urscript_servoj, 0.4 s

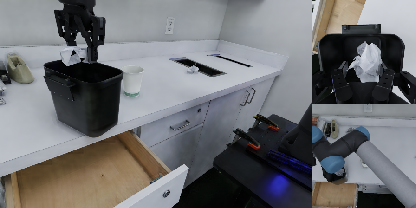R joints -139 -54 52 -88 -90 -69, 475 588 201, 0 1 -100, 94 34 0, 59. Camera 30 754 329, 62 -61 -49, -66 -75 11
servoj([-2.4273, -0.9366, 0.9009, -1.5384, -1.5694, -1.2008])
rq_move(79)

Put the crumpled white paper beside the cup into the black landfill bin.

servoj([-2.4214, -0.9296, 1.1878, -1.8310, -1.5696, -1.1952])
rq_move(196)
